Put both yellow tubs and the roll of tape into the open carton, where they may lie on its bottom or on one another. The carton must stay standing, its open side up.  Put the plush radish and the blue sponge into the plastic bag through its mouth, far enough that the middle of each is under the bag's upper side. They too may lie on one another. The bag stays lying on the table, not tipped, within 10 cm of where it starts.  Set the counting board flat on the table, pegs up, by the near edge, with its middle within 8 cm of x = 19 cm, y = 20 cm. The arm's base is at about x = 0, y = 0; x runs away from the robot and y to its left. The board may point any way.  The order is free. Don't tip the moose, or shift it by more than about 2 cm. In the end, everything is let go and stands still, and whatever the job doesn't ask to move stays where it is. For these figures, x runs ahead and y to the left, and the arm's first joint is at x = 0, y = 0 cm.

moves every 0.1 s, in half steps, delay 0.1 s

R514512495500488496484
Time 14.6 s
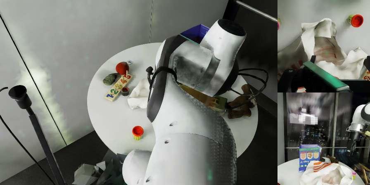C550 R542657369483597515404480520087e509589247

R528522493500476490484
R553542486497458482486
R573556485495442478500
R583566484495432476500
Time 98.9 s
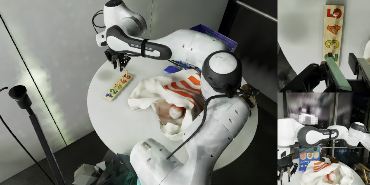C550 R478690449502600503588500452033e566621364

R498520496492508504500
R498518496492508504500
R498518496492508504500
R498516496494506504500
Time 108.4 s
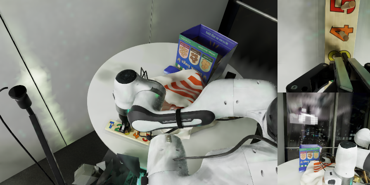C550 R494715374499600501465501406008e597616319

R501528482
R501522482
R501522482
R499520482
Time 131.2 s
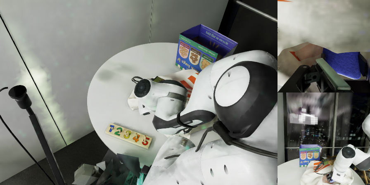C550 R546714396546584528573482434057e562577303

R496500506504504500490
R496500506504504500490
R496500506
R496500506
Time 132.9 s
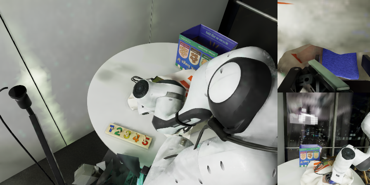C550 R546714397547584529572483433075e560576305

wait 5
R490486494498502504500
R481472489496502508500
R465446478493504514500
R456424466489506519500
R452402454487508523500
R450388448485508525500
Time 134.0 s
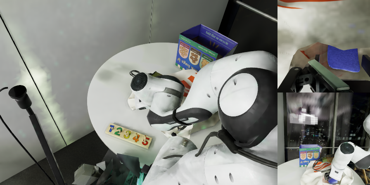C550 R541707397543586526571486431075e564578299

R454374448487510527500
R460364452489510527500
R475354469491506520500
R487350485493502512500
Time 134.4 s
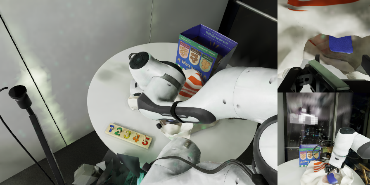C550 R533690393534592520567492426075e574586287

R498350496492500506500e514524459
R502352502492498502500e499506476
R504376502492498500500
R504398500492496498500
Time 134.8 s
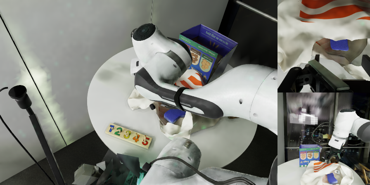C550 R532668396529593520566496425075e578590281

R502438490490496498500
R499466482490496498500
R497486478490496498500
R495492476490496496500
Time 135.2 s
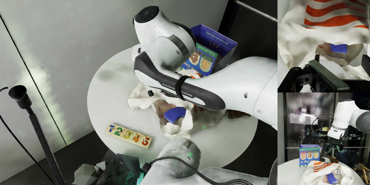C550 R533659398529593521565497424075e578590281

R495494476490496496500
R495492476490496498500
R495492484492496498500
R500494490
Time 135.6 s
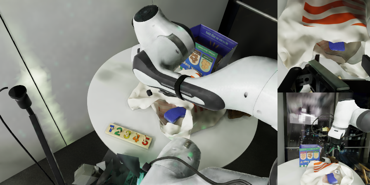C550 R532658396529594518566494425075e577590281

R502496496
hold
hold
hold
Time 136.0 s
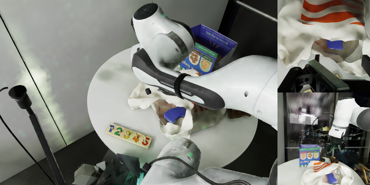C550 R533658395529594517567493426075e577589281

hold
hold
hold
hold
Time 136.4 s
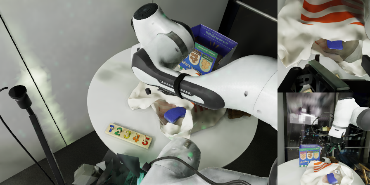C550 R533658395529594517567492426075e577589281

hold
hold
hold
hold
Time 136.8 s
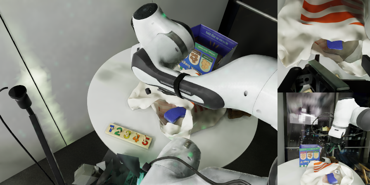C550 R533658395530594517567492426075e577589281

hold
hold
hold
hold
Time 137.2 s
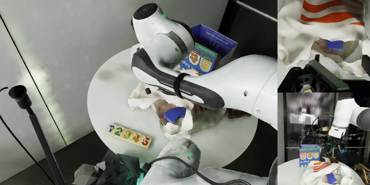C550 R533658395530594517567492426075e577589281

done
